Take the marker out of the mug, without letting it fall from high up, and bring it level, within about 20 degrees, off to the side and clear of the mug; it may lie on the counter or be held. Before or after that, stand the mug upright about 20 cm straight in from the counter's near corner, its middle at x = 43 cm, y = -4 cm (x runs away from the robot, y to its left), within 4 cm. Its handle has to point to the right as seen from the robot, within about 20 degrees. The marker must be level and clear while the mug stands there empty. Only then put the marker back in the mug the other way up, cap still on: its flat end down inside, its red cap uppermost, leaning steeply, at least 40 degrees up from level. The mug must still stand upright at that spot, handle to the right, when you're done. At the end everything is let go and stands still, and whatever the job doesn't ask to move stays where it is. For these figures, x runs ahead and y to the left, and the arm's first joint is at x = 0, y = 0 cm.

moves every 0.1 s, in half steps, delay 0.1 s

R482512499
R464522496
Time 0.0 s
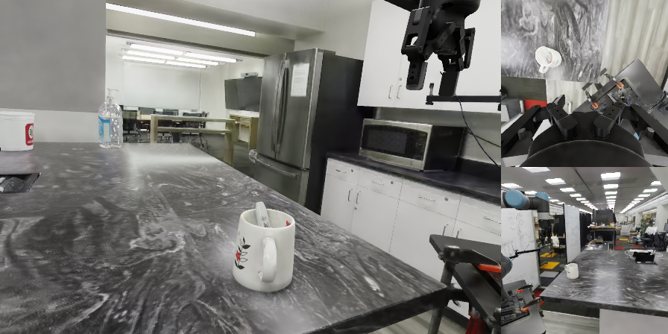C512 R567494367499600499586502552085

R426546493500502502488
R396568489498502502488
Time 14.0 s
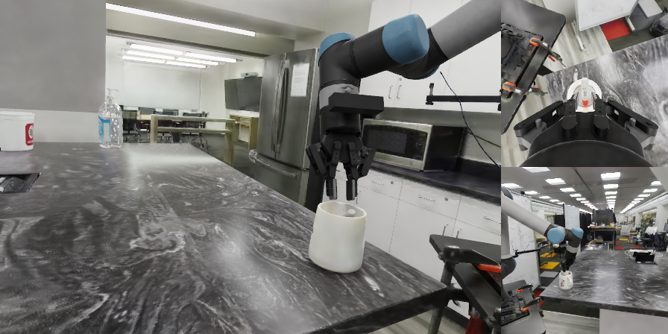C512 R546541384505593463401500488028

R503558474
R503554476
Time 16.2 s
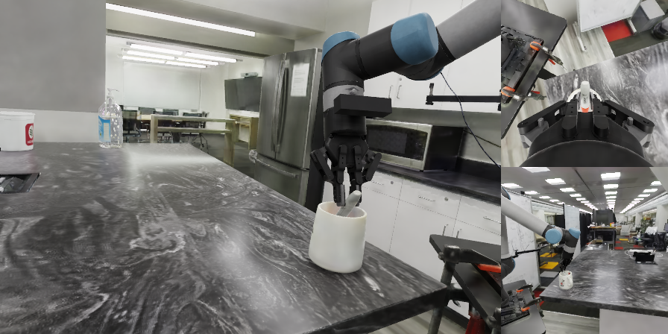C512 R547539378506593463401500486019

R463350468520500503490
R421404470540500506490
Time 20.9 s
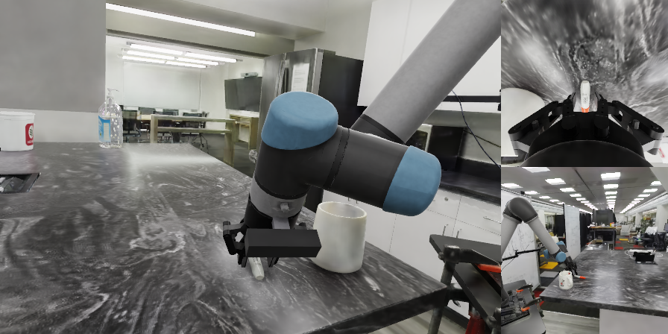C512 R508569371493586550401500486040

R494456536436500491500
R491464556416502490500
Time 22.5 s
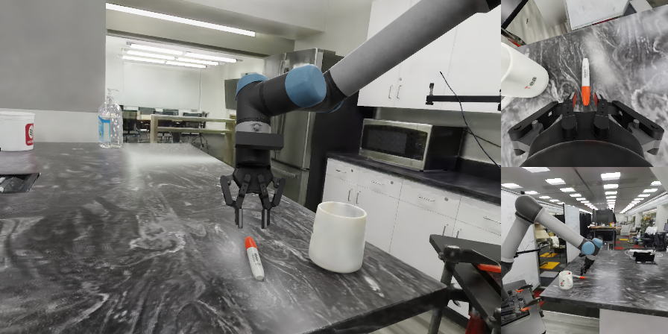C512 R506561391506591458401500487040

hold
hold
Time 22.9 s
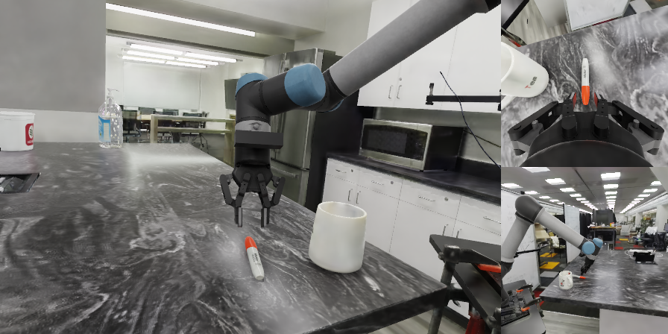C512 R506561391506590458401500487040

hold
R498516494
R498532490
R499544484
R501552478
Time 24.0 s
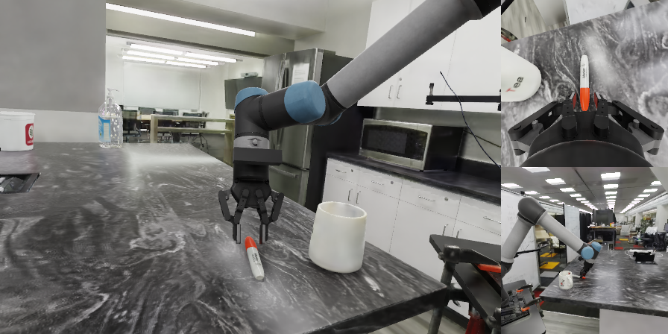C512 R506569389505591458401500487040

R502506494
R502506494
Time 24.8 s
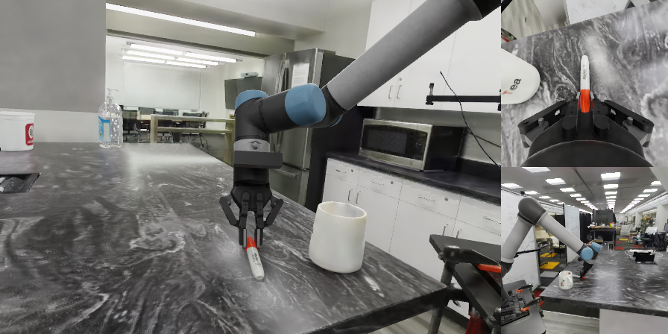C512 R506570388506591458401500487018

R500498502500500500483
R500498502500500500483
R502478502510500500483
R502460504518500503490
R506420504536500506490
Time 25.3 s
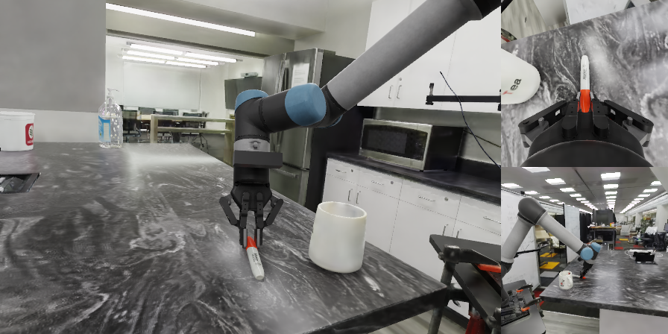C512 R506569388506591459401500487017

R510388506552500508490
R512356509568500509490
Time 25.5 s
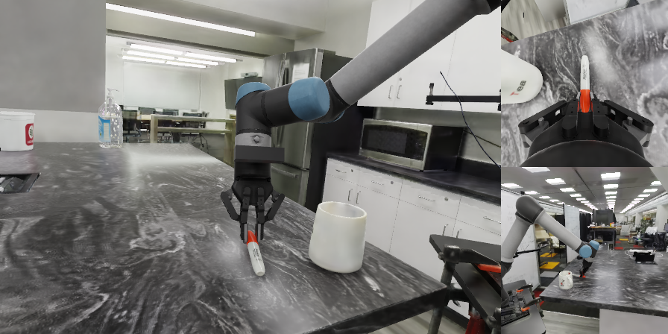C512 R506566388505593464401500487017

R514336509578500512490
R516322509584500512490
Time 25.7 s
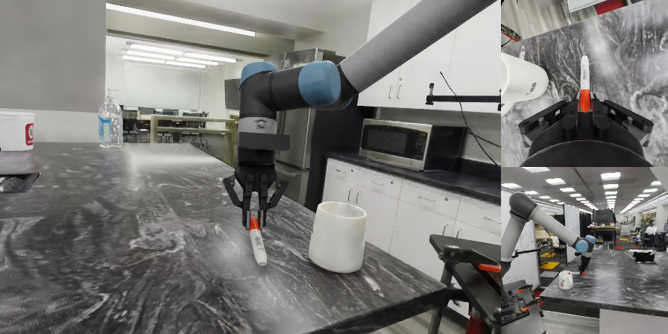C512 R507558388504597476401500486017

R518314509586500512490
R535316512588500512490
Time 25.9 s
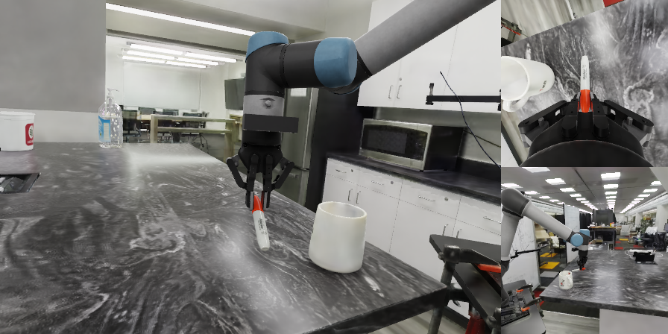C512 R508548389501600493401501486017

R553322513589500514490
R587350516583500514490
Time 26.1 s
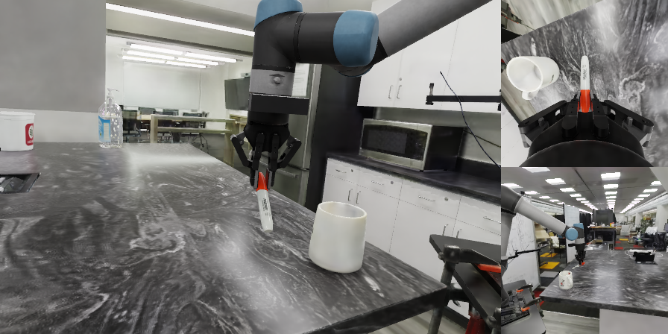C512 R509537389499599511401501486017

R615376517579500514490
R641414519568500511490
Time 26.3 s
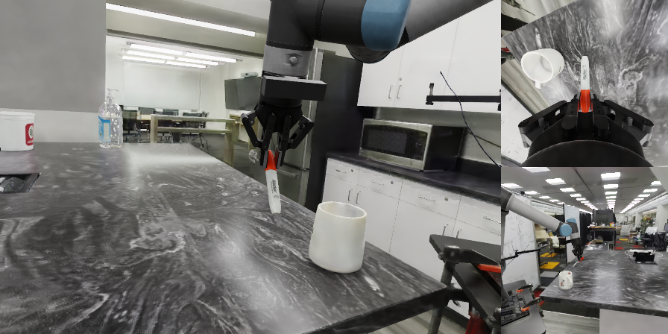C512 R514527390496596529401501486017

R657444519558502509490
R655468517548502506490
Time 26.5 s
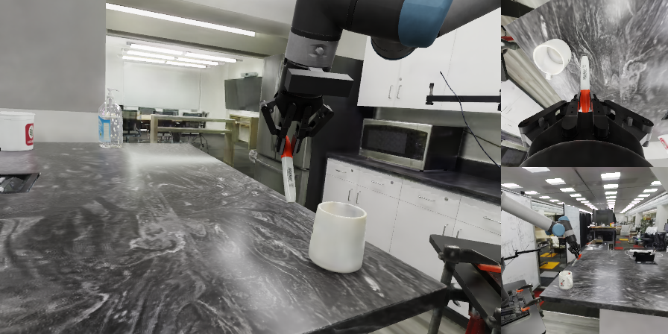C512 R521521391494590543401500486017

R647484517540502506490
R619492514532500503490
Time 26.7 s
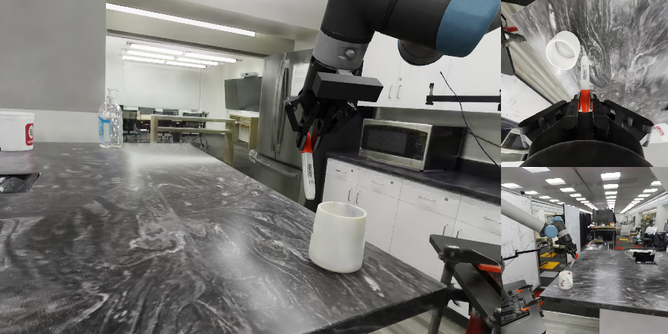C512 R531519392493585552401500486017

R596496510524500503490
R564496507516500503490
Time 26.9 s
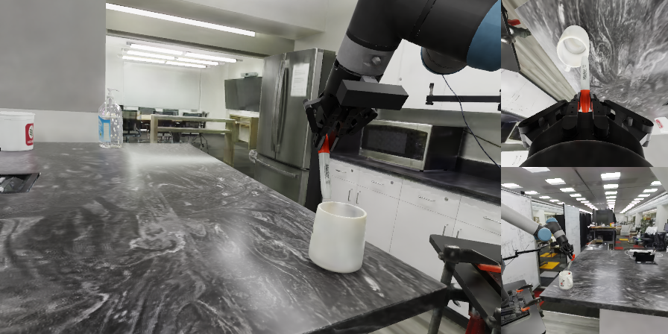C512 R539519393492581558401500486017

R540498506510500502490
R522498505
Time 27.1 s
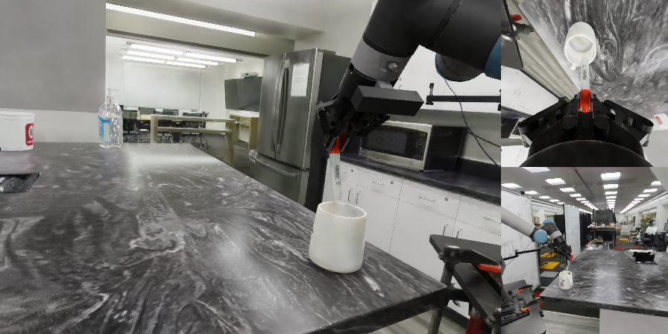C512 R543519394492579561401500486017

R512498505
R506498502
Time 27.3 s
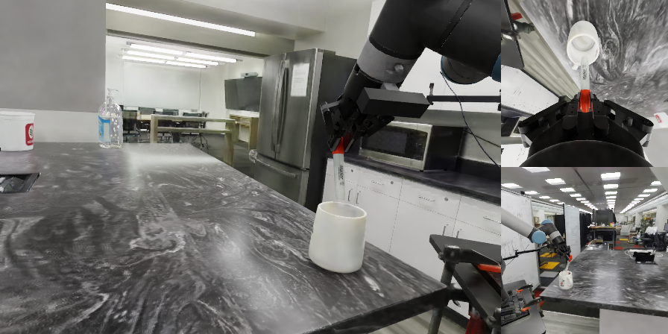C512 R544519394491578562401500486017

R504498502
hold
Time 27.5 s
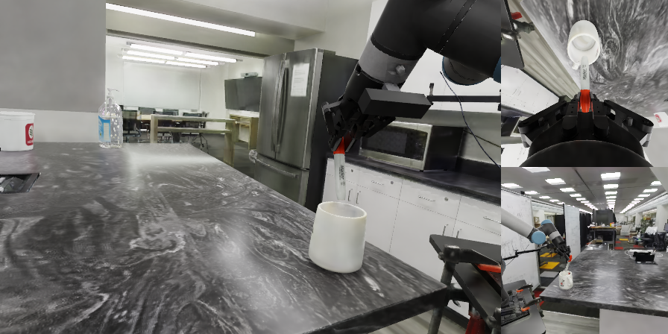C512 R545519394491578562401500486017

hold
hold
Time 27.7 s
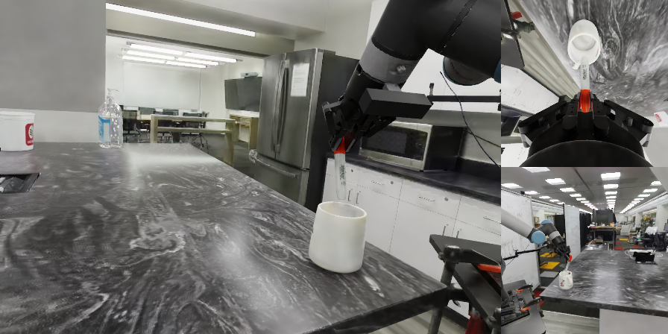C512 R545519394491578562401500486017

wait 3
R500518496
R500538490
R503570482
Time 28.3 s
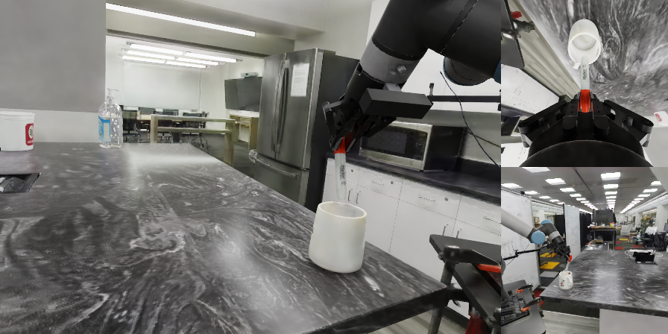C512 R545519394491578562401500486017

R503594474498500498490
R503614470
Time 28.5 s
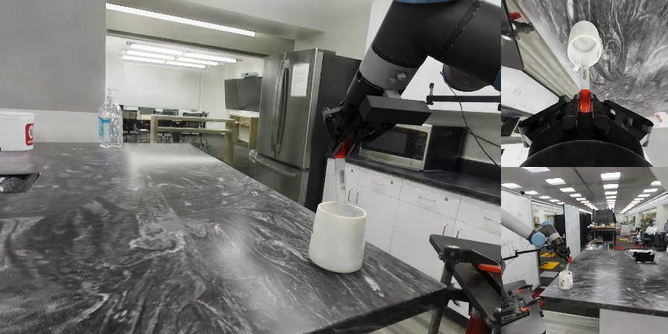C512 R545522393491578562401500486017

R506624466
R506622466496500500490
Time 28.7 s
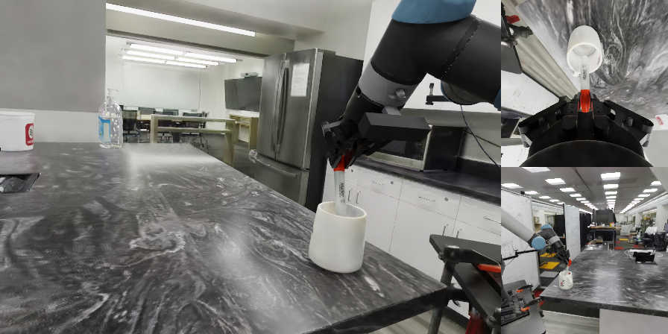C512 R545529392492578562401500486017

R505616468
R505596472
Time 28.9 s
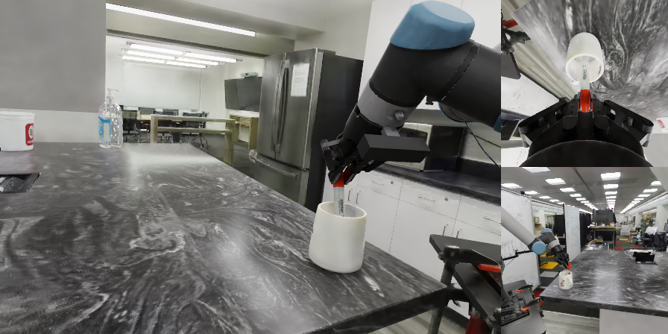C512 R546536390492578562401500486017

R503576478
R503552484
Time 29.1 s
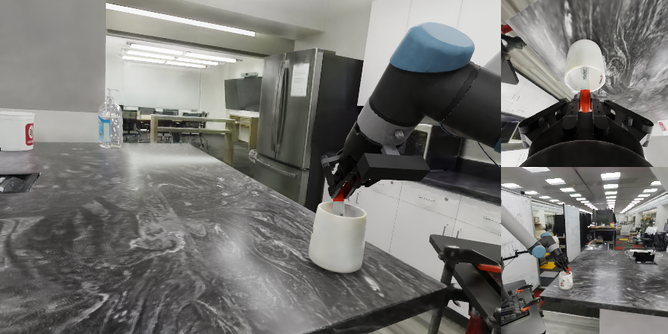C512 R546542388492579561401500487017

R501532488
R500520492
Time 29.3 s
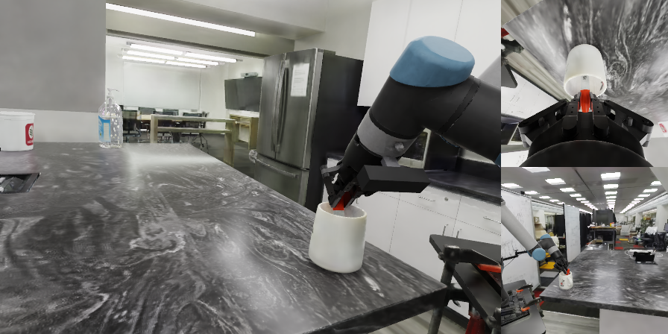C512 R546545387492579561401500487017

R500512494
R500506496500500500515
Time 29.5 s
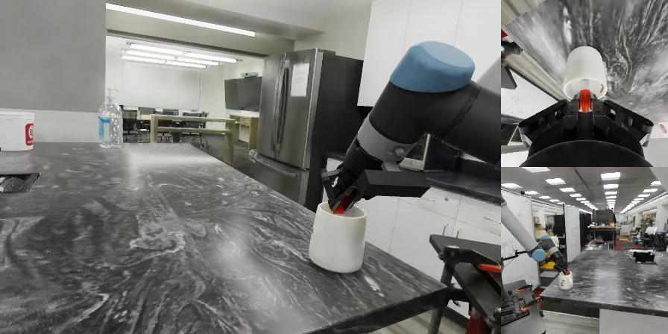C512 R546546387492579561401500487017

R500504498500500500515
R500502498500500500515
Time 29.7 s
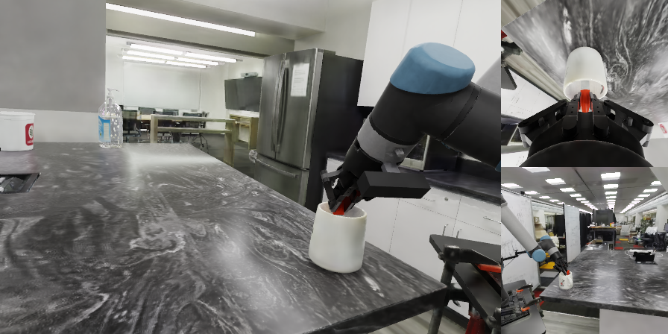C512 R546547387491579561401500487017

R500502498500500500515
R500500500500500500515
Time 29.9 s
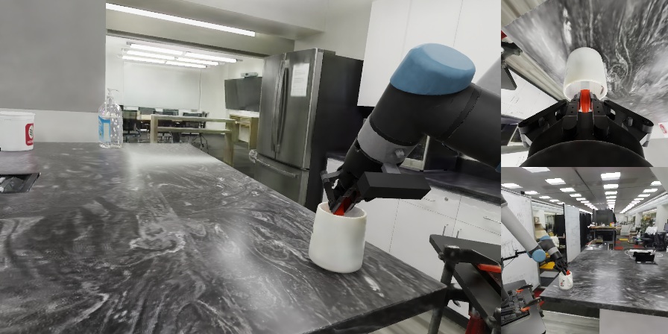C512 R546547387491579561401500487024

hold
hold
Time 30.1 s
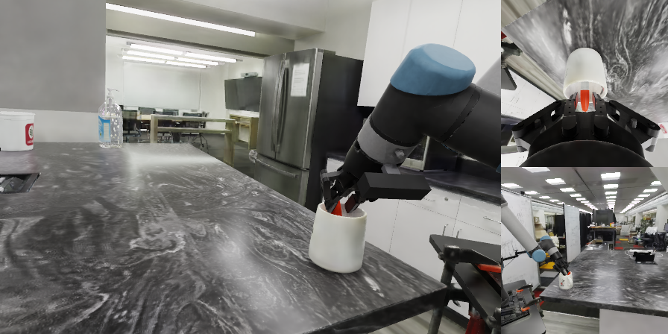C512 R546547387491579561401500487032

hold
R500484494
R501468488
R503442480498500498500
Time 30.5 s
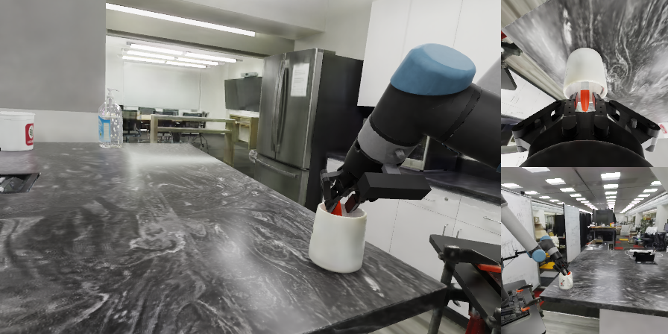C512 R546547386492579561401500487032

R503420472494500500500
R501396470482500497511
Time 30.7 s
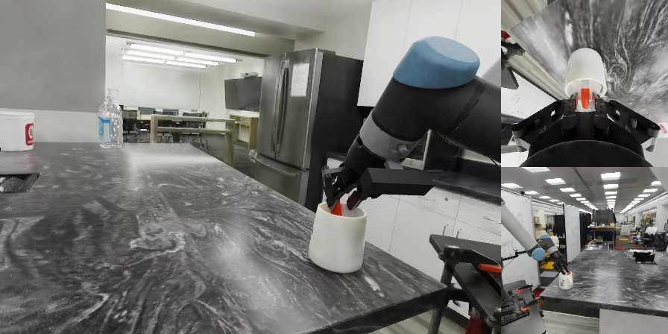C512 R547544385492579561401500487032

R501378468468500497511
R501376470462500496516
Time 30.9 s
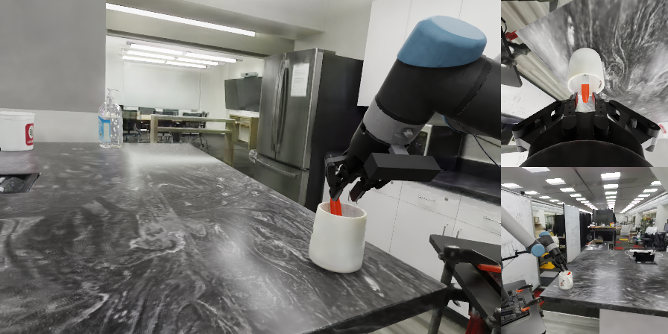C512 R547539384492581559401501487032

R503378472458500496516
R503398478464500496514
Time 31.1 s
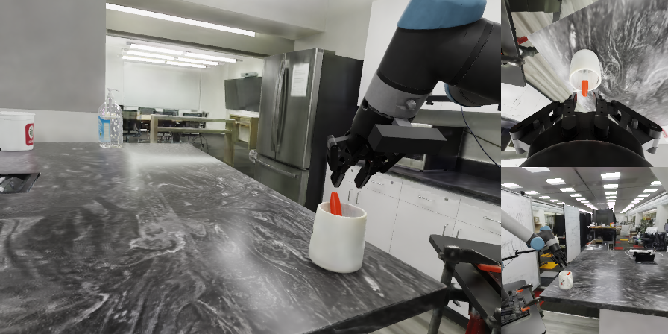C512 R547532382493585552401501486040

R503418482470500497507
R502444490480500499505
